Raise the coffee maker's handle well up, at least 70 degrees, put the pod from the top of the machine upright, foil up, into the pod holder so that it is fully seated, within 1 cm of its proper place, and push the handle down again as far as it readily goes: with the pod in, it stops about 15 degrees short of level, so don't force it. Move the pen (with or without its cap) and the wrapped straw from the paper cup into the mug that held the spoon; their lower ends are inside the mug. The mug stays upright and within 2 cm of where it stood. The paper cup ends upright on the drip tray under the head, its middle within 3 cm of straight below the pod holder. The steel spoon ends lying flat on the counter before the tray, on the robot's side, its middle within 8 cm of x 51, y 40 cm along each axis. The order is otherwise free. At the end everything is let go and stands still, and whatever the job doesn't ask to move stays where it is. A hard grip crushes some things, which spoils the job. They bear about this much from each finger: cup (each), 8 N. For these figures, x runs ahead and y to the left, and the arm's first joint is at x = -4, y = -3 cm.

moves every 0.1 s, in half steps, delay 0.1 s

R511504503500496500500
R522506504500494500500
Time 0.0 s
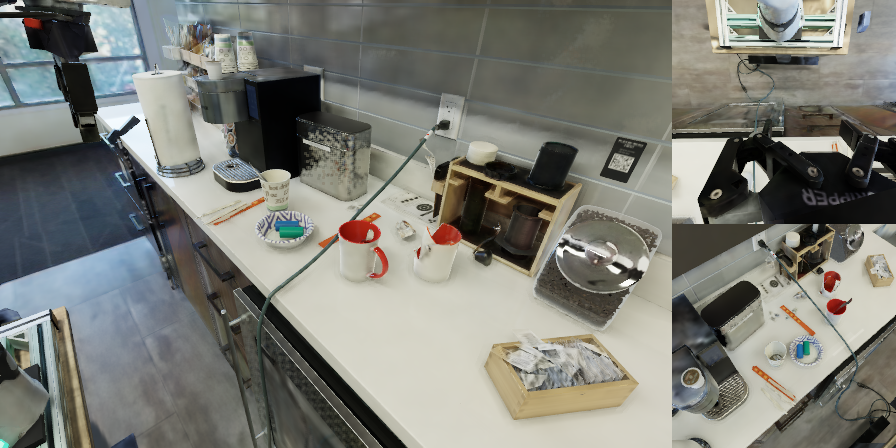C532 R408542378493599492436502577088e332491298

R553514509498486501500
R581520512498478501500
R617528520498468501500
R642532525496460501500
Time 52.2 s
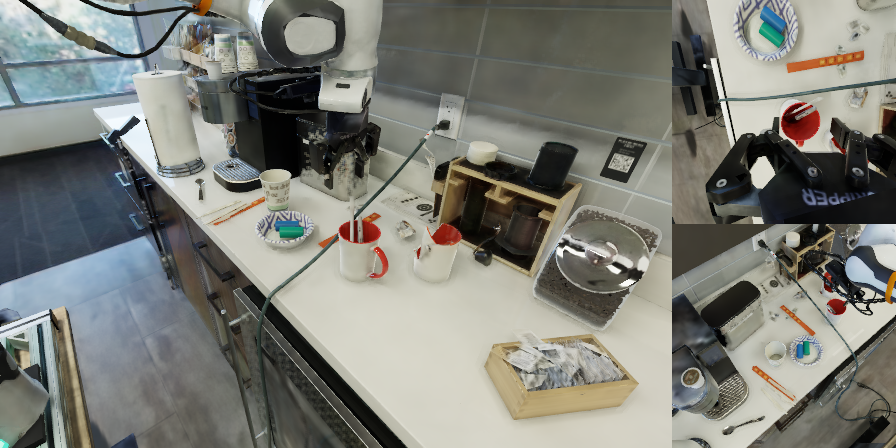C532 R505571407501599512580492560074e396488348

R395516558460458454510
R398514557464458453500
R405516557470456451500
R410518560474452450500
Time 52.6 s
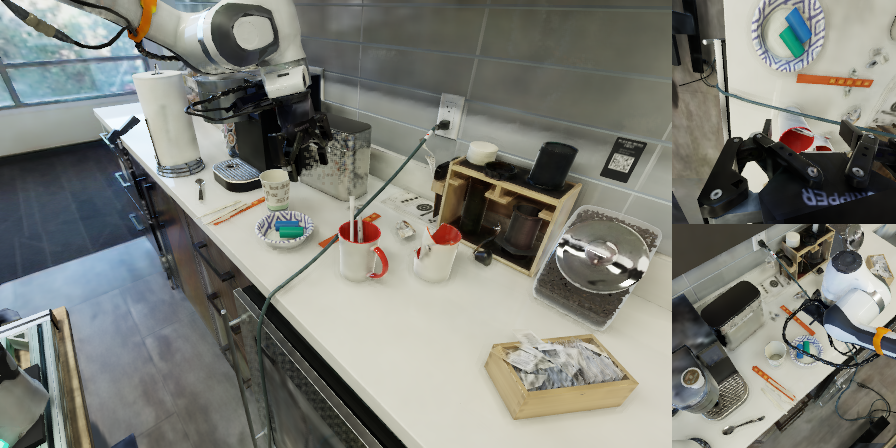C532 R488574420524597494561490579088e385484346

R415522562478450450500
R417526564483448451500
R422528566487446452500
R425528568489446453500
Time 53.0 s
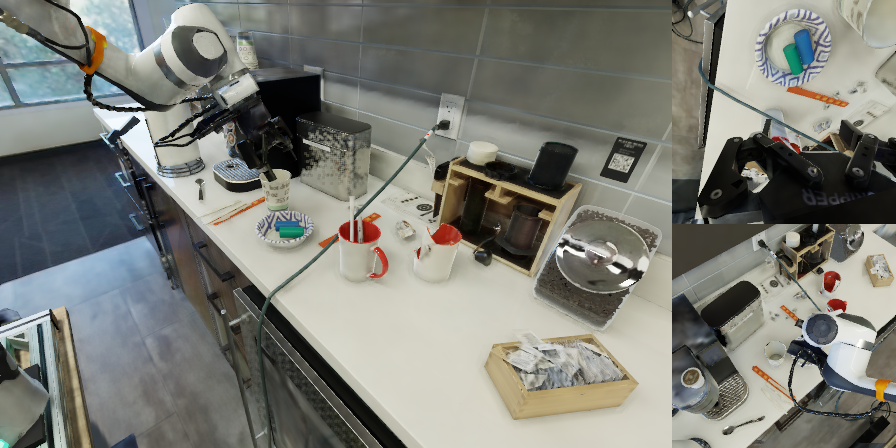C532 R473579432549587493534489593088e378482343

R430530570492444454500
R432530572494444456500
R435532575495442458500
R436532577497442457500
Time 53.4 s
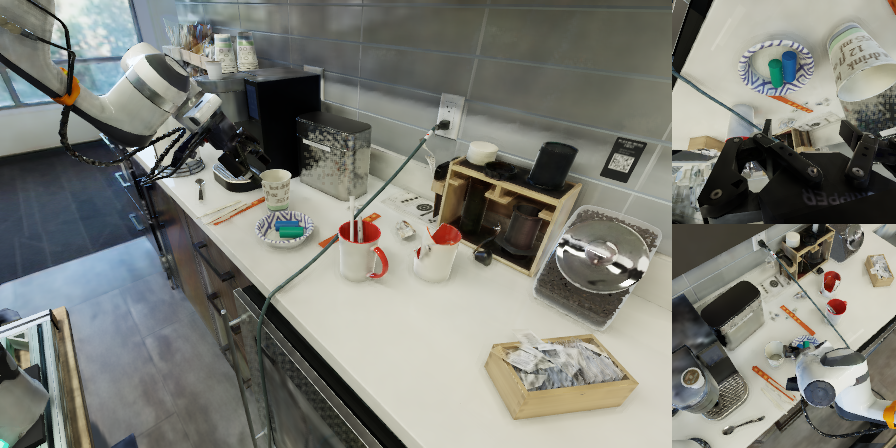C532 R460585443568573507501490599088e375481343

R442530577498446459500
R447530577497450463500
R459526569499460469500
R470522564499466475500
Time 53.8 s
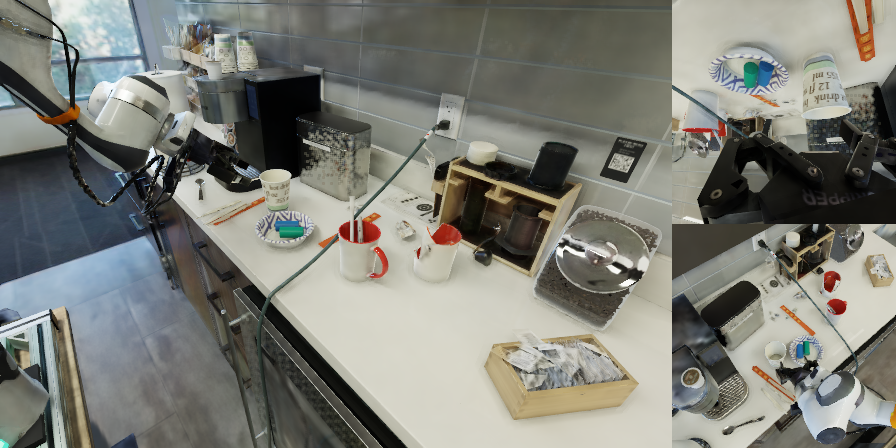C532 R449590452577558526471496595088e374482346

R486512550500476481500
R498504540501484483500
R508498531502492487500
R514494525503496491500
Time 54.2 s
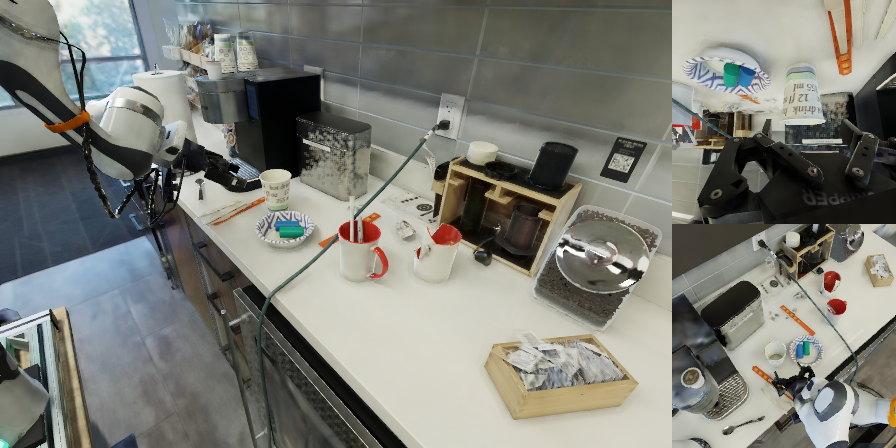C532 R443594457576554536458500591088e375482349

R517492520504500492500
R517490520504500492500
R517490520504500492500
R519490519504500492500
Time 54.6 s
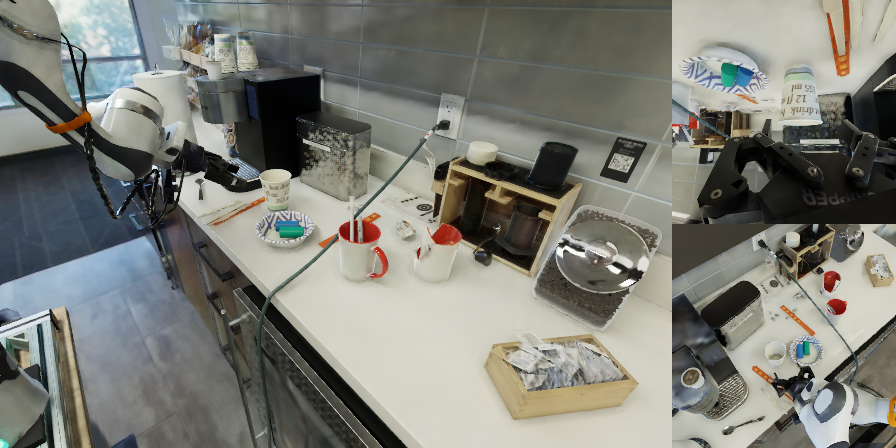C532 R443594458576553537457500590088e375483349

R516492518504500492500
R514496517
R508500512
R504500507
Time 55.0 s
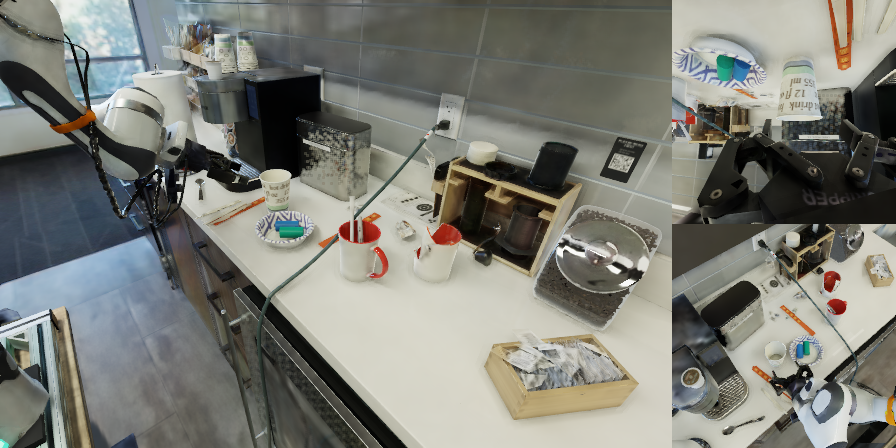C532 R445593459578550538456500590088e375483350

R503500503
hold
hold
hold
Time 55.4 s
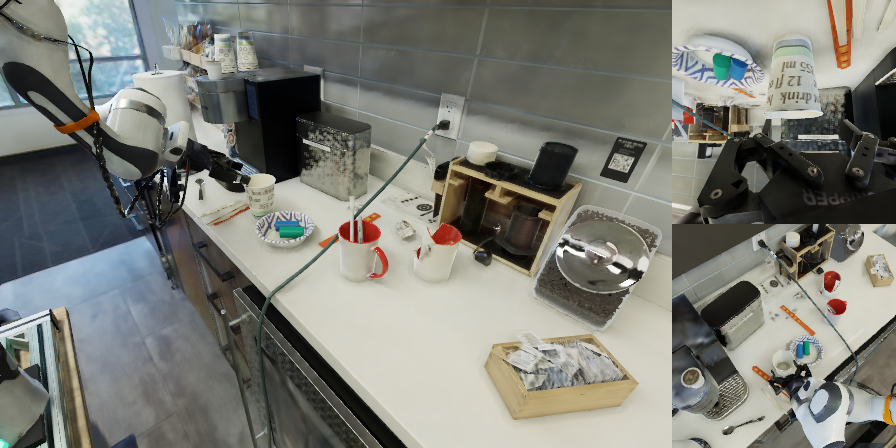C532 R445593460578549538457500590088e375483351

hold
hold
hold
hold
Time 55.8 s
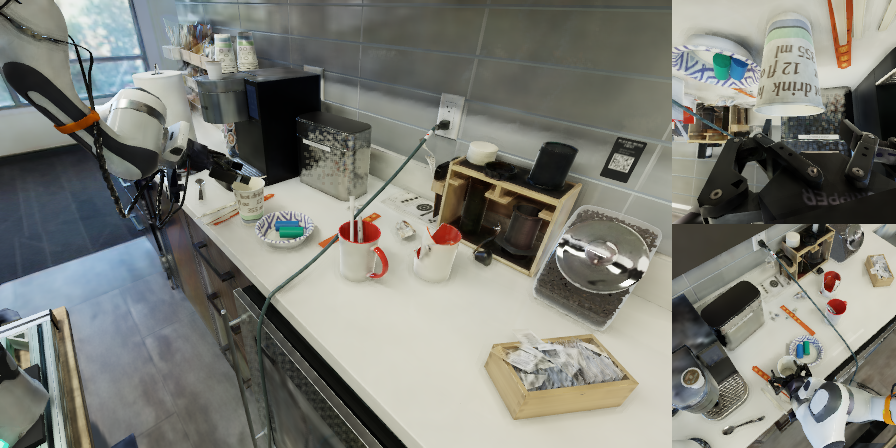C532 R445593460578549538457500590088e375483351

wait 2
R478496477
R458492459500498500500
R439492439500496500500
R429488426
R424488419502496499500
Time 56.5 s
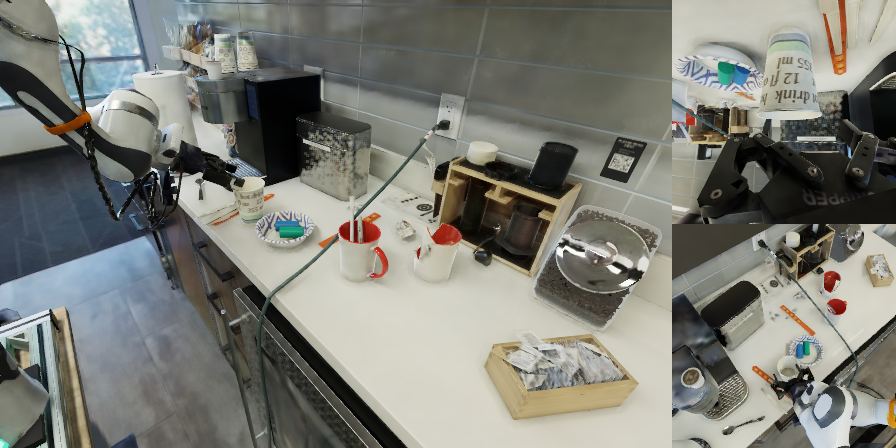C532 R440594457577550539455500589088e374482348

R424492417
R446492435
R469490453
R499516475
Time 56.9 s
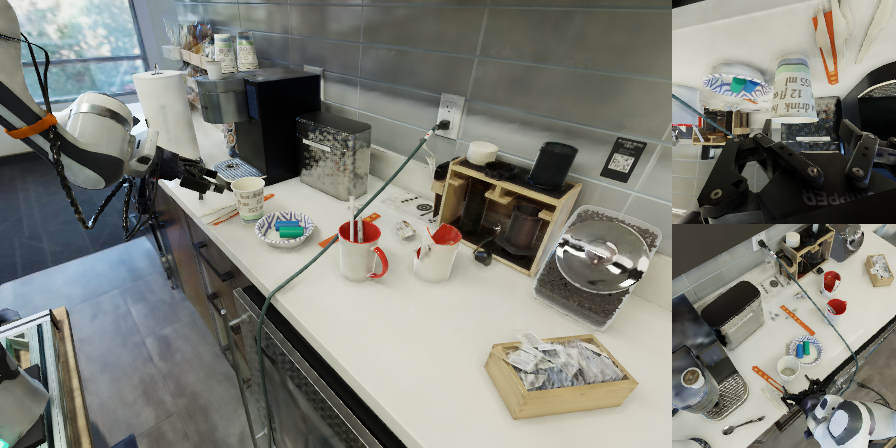C532 R431594449576551541453500588088e370480341

R518544492
R530570503
R539590511
R546586519
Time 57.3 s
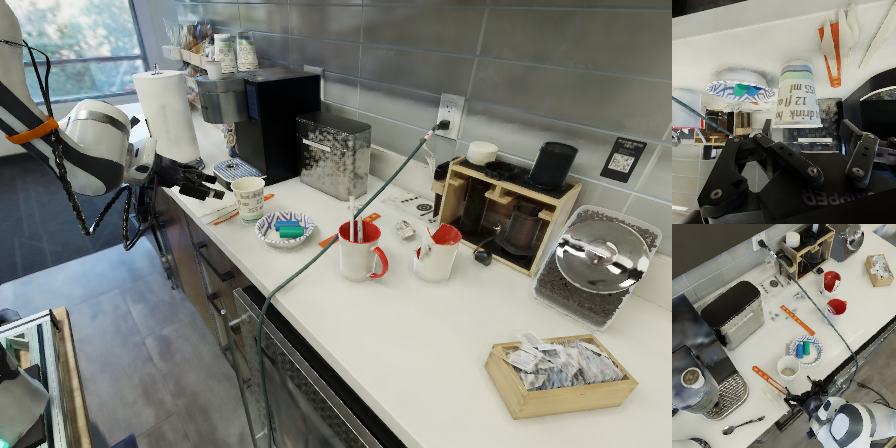C532 R432598447577549541453500588088e370481343

R548574527
R549554531
R550540533
R539526523
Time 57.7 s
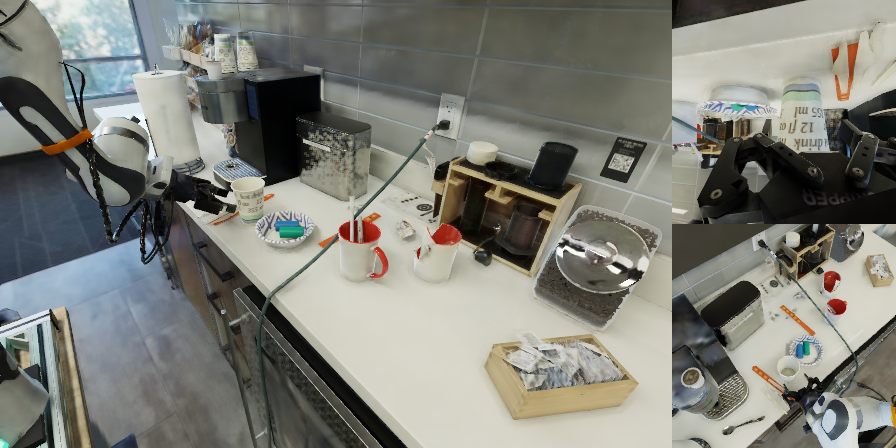C532 R438608450577549541453500588088e375484353

R534522523
R531520520
R531518518
R525516513
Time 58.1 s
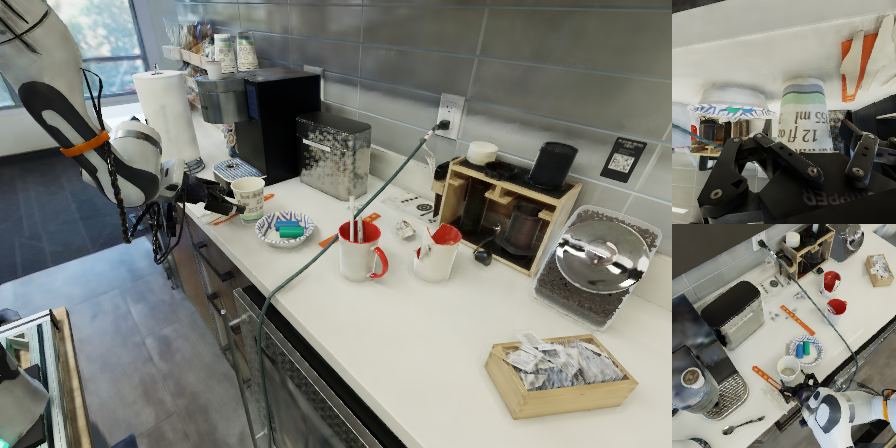C532 R442610452578549540454500589088e378486357

R523516512
R520516510
R518514511
R518514511
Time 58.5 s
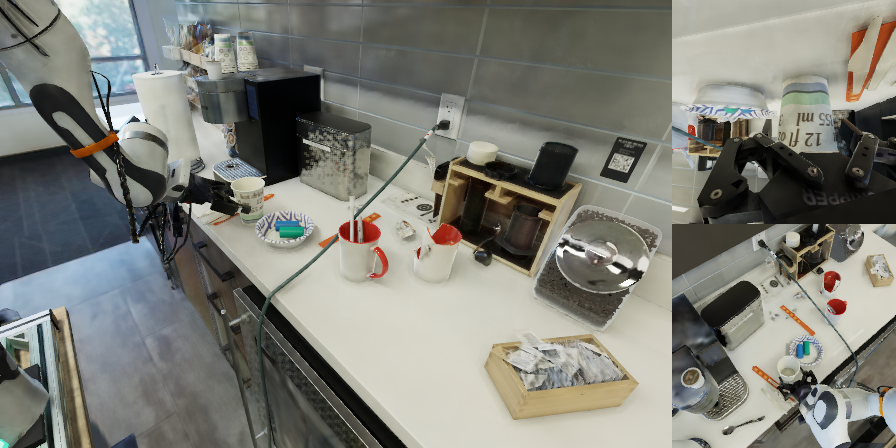C532 R445611454578548540454501589088e379487359

R518514511
R516514510
R513514508498498507500
R508514506498498507500
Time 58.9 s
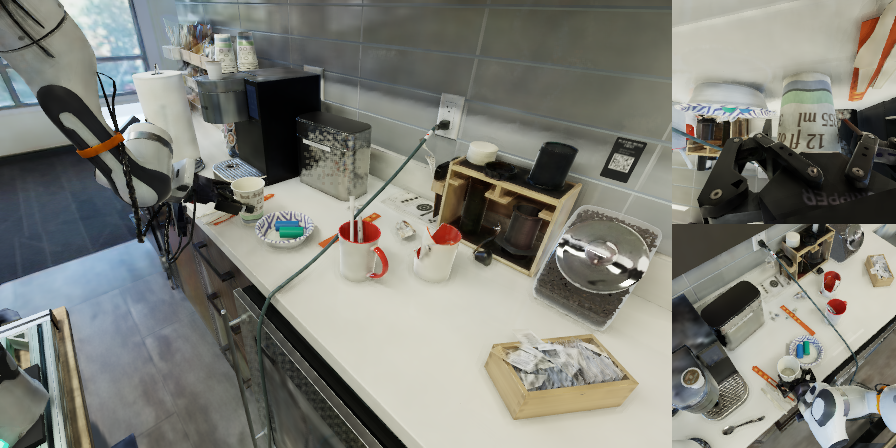C532 R447611455578547540454501589088e380488360

R506514505498500507500
R503512503498500507500
R503512503498500507500
R501512502498500507500
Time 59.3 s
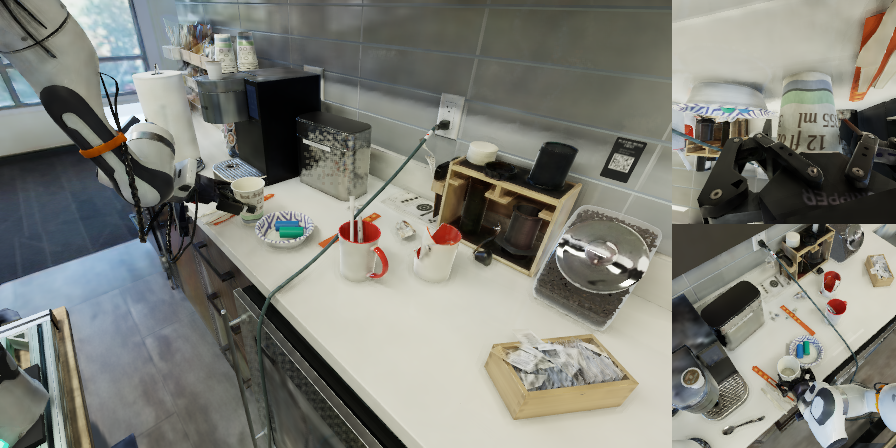C532 R448611455578548540454501589088e380488360

R503510501
R503508501
R501504502
hold
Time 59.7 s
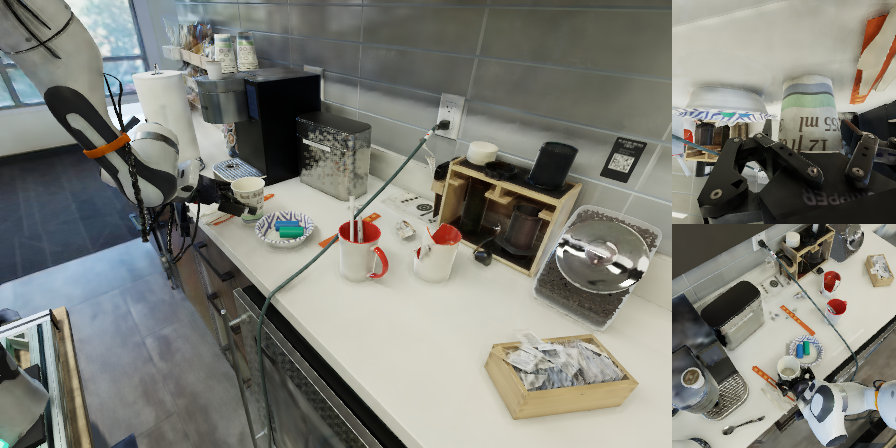C532 R448613455577550540454500589088e381488361

R496500501
hold
hold
hold
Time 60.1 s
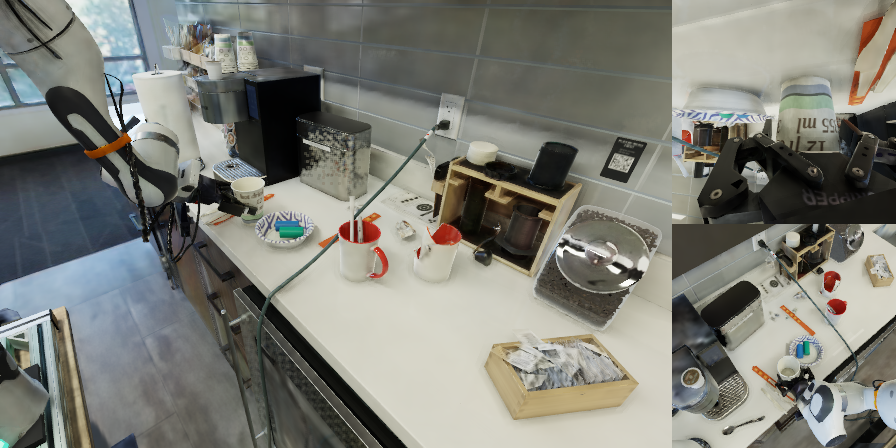C532 R448613456576550540454500589088e381488361

hold
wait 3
R499498498500500500493
R499498498500500500493
hold
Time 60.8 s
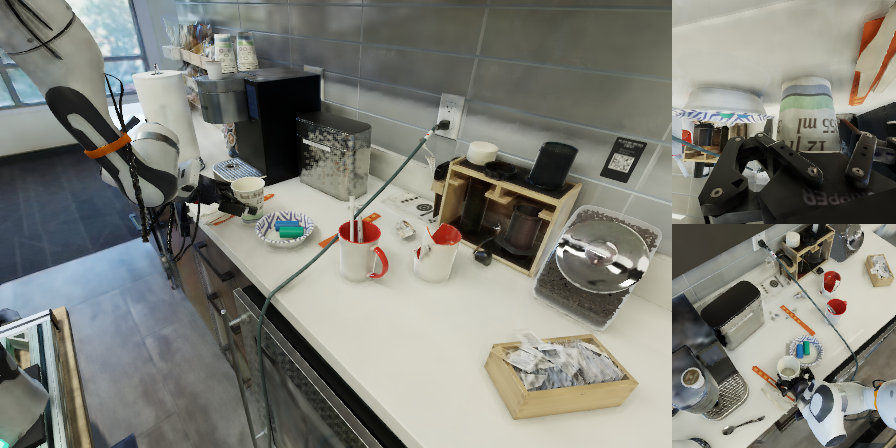C532 R448613456577550540454500589084e381488361

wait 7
R499488498
R499480498
R499472498
R497466499
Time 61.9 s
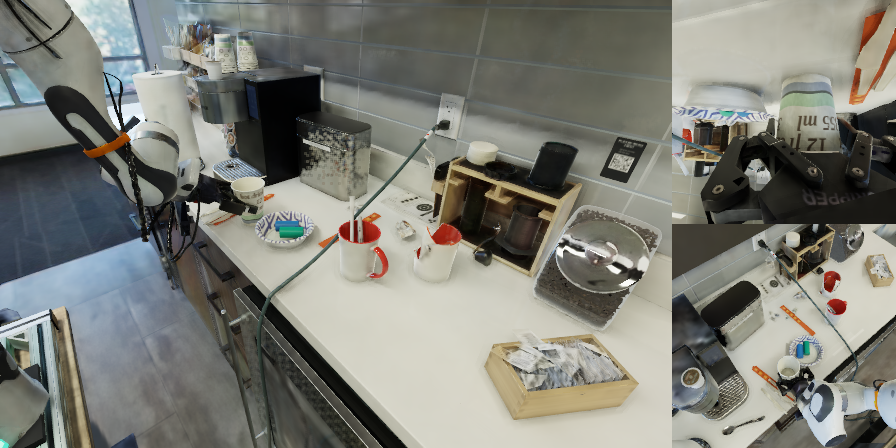C532 R448612456577550540454500589081e381488360

R497464497
R496464495
R496454493
R495444491
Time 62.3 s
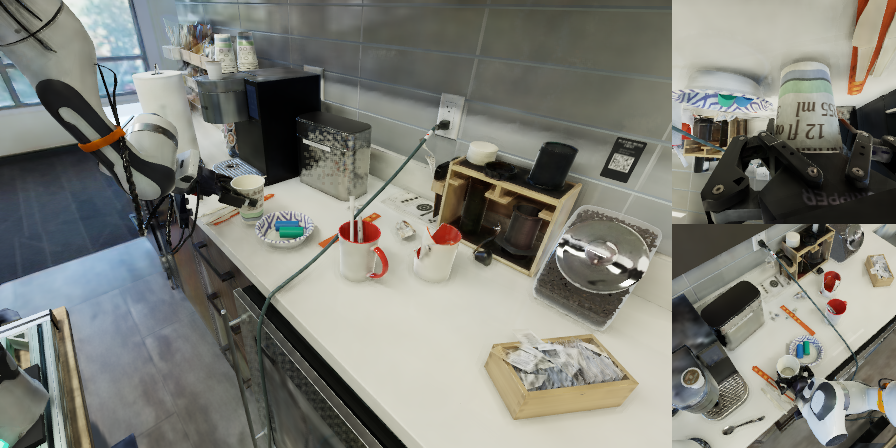C532 R448607457577550540454500589081e380486357

R480440502500498500500
R464440513501496497500
R440456529501494497500
R421472544501492497500
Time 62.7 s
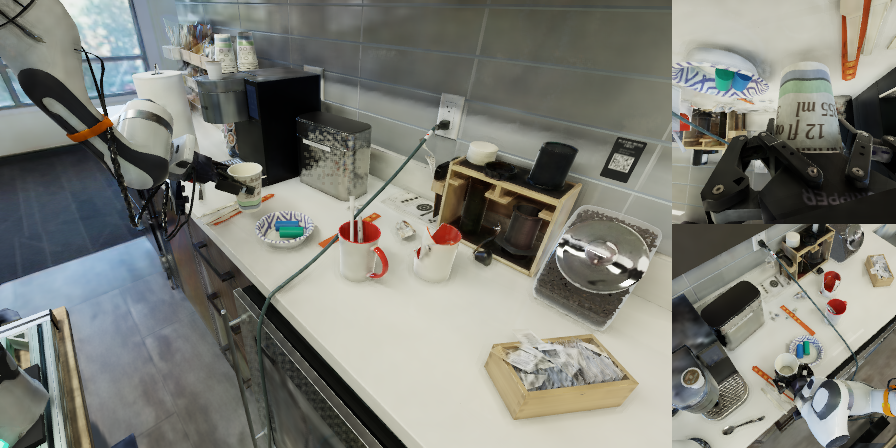C532 R446598459576550541453500588081e377484353

R412484553501492497500
R412486559501492496500
R418486566502494493500
R424486572502494493500
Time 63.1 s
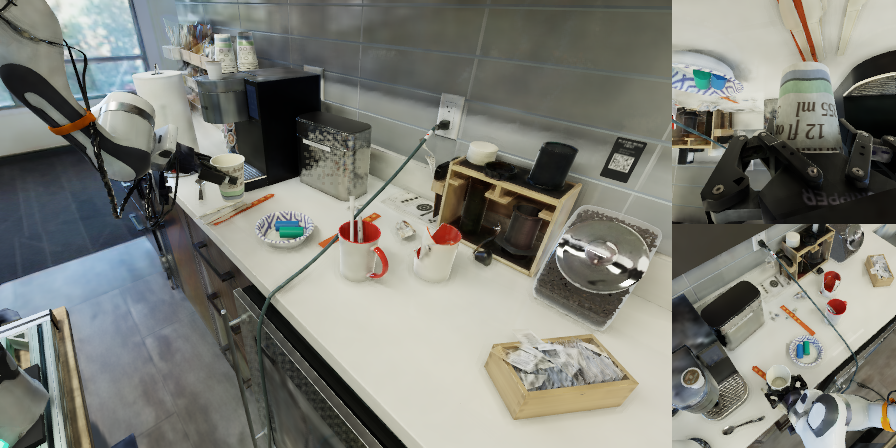C532 R432595466574551545448499585081e374484353

R428490579502494493500
R432496584502494493500
R434502592500494494500
R436506596500494494500
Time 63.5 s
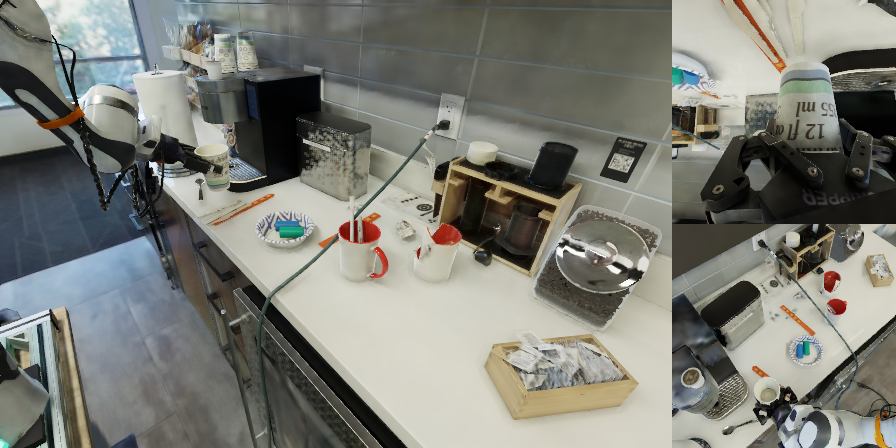C532 R420592476572549549444499583081e372485356

R439508599500494494500
R440508603502494493500
R442510604503494495500
R441510606503496495500
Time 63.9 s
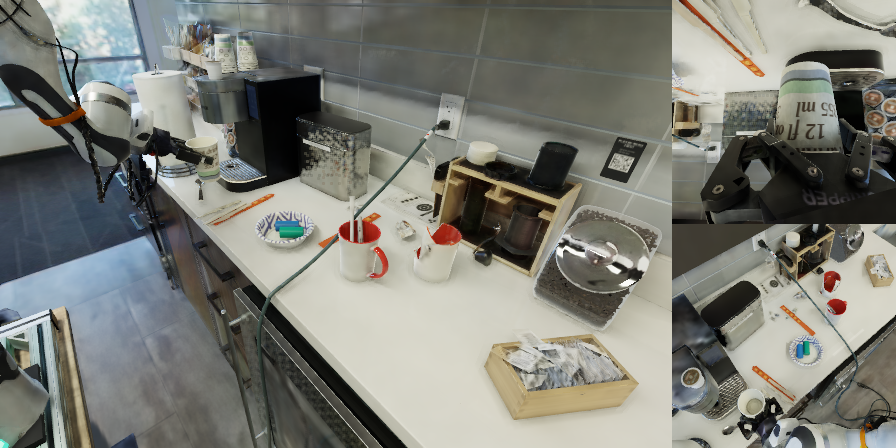C532 R409591489570548553440499580081e372487362

R447512598501496496500
R450512593500496494500
R463512575
R472512559
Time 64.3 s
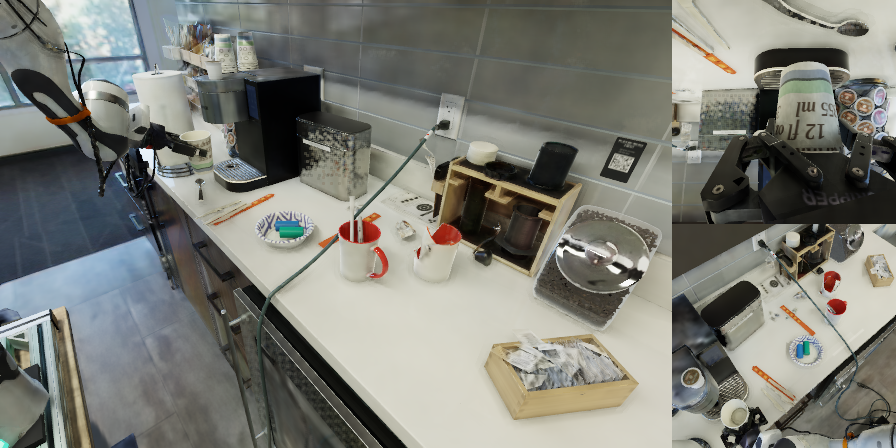C532 R401591502568547557436499577081e372492370

R485512540
R493510525
R499510517
R499508511
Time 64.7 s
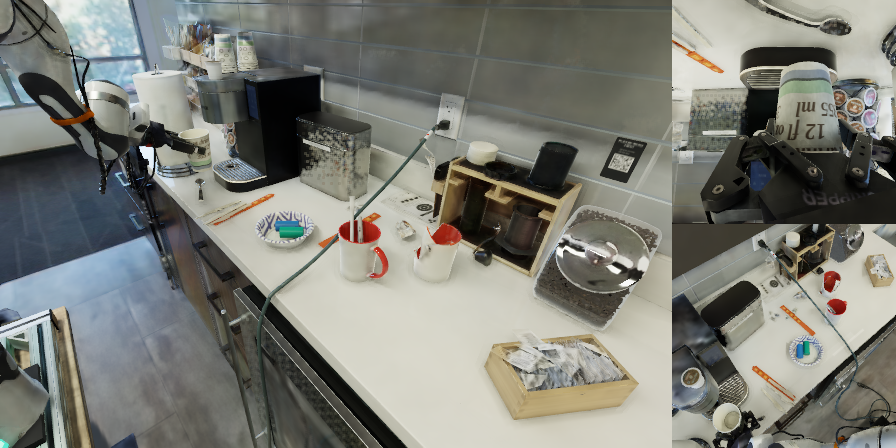C532 R398591506567547557435500576081e372494374

R499508509
R499508509
R497508509
R498506507
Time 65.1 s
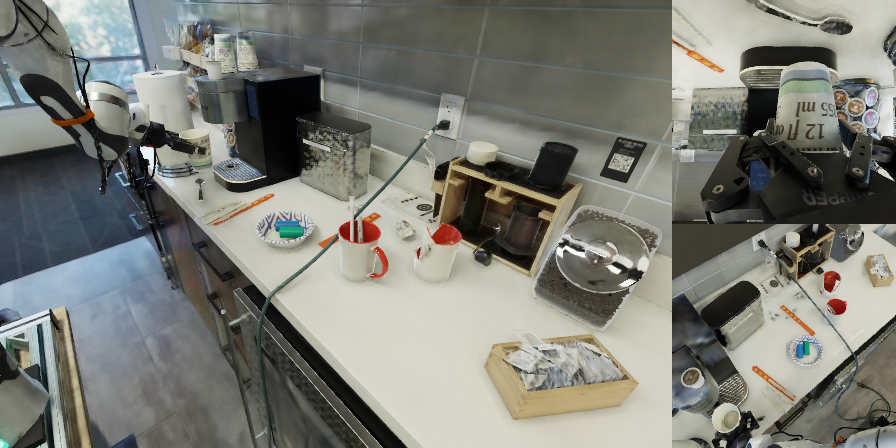C532 R398592507568546557436500577081e372495374

R499504504
hold
R504498499
R504496499
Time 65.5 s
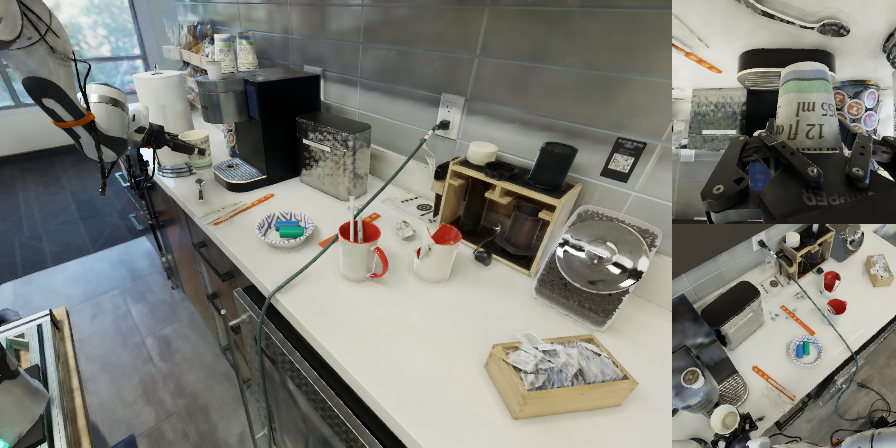C532 R398593508569546556437501577081e371496376

R501498497
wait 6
R515500514
R529502533
R541504550501498502500
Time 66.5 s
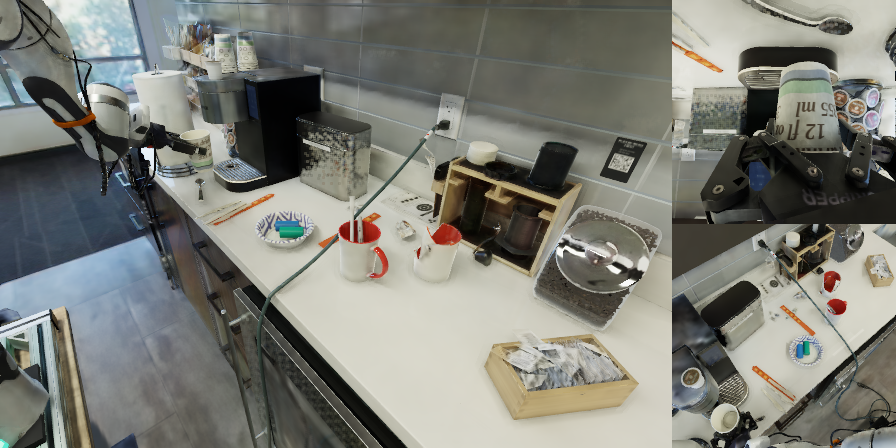C532 R399592508570545556437501578081e372496376

R546512565
R546518574499494503500
R547522577499494503500
R548522579499492503500
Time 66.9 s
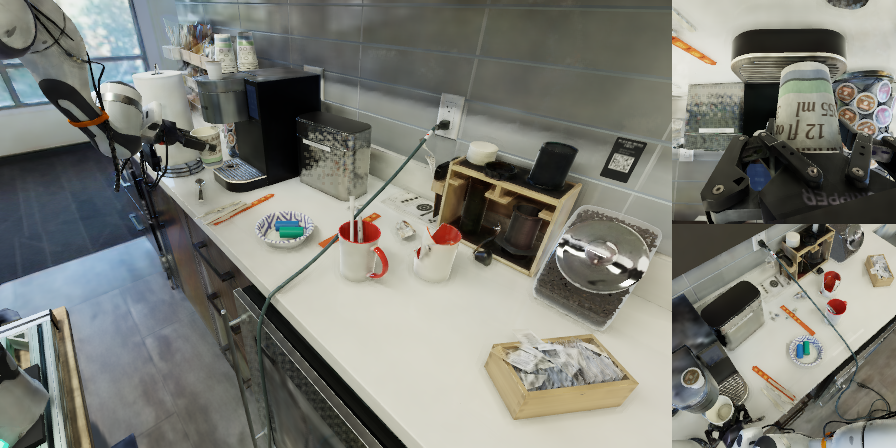C532 R406592514570545555438500579081e373499380

R545520576498492501500
R532518563498492501500
R525520553500494500500
R519522547500494500500
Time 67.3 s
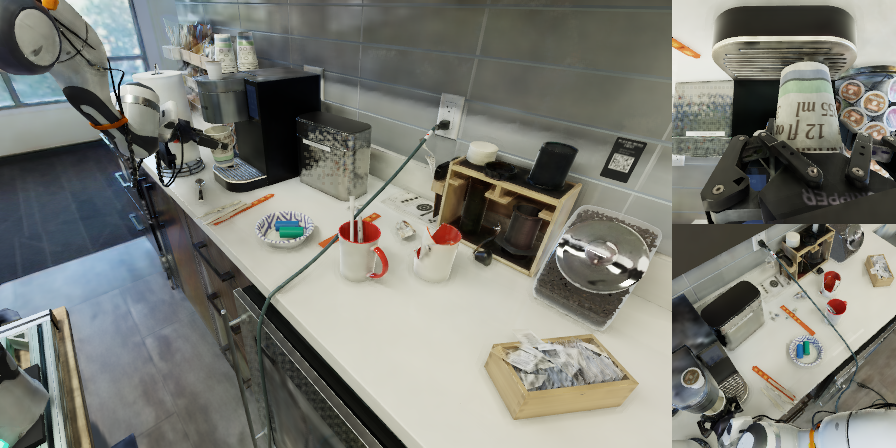C532 R412593522570545555438500578081e376504385

R514528538500494500500
R510530531500492500500
R505532523500492500500
R504530520500492500500
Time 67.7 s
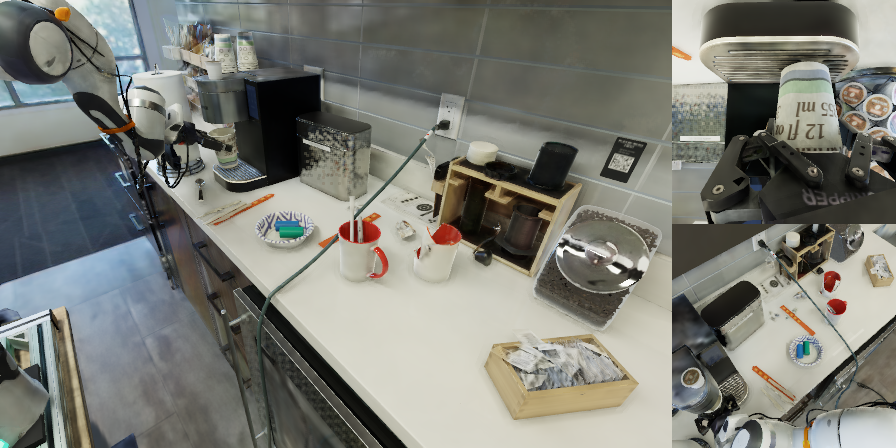C532 R413596525570545555438500578081e377507387

R503524518500494500500
R503524518501494502500
R503524518503494501500
R503524516503494501500
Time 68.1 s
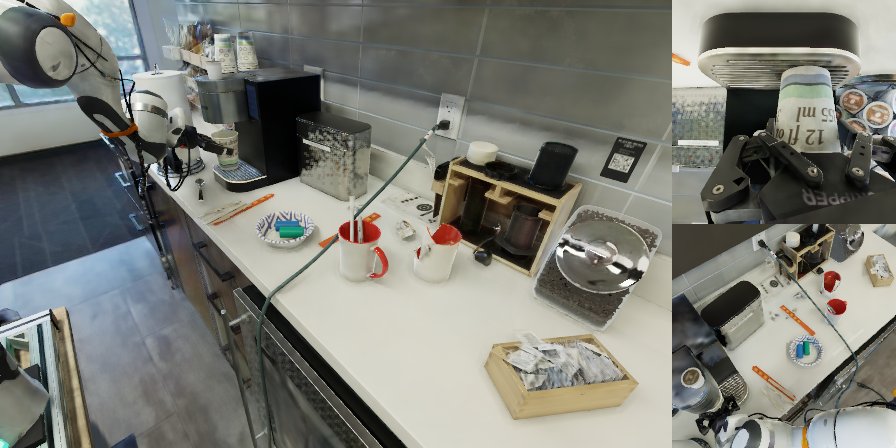C532 R414599525570546555438501578081e377509389

R503518516503494501500
R503514516503494501500
R503508516504494501500
R503508516504494501500
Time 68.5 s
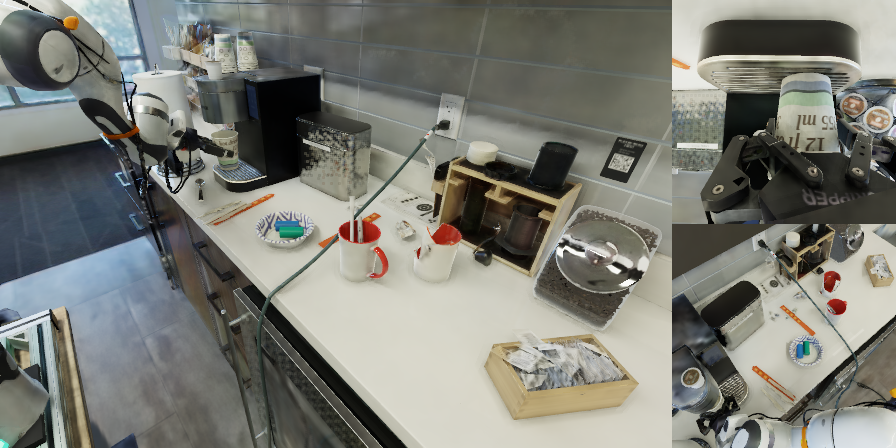C532 R414601525570546555438502578081e378510389

R503508516504494501500
R504508511
R503506510
R502504506
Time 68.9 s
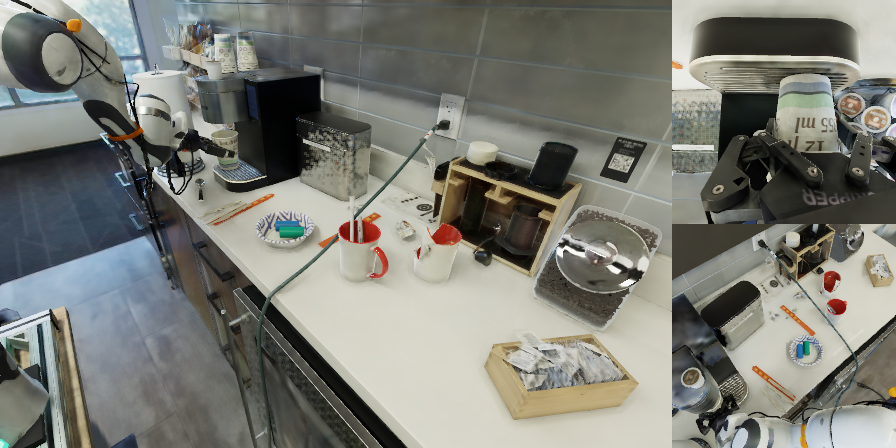C532 R414602527569545557436500577081e378511390

hold
hold
R496498499
R496498499
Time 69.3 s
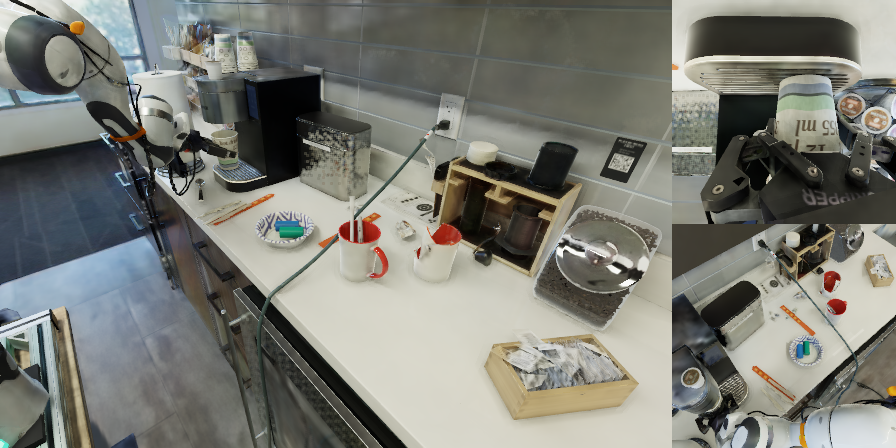C532 R414602527568545558435500576081e379511390

hold
hold
hold
hold
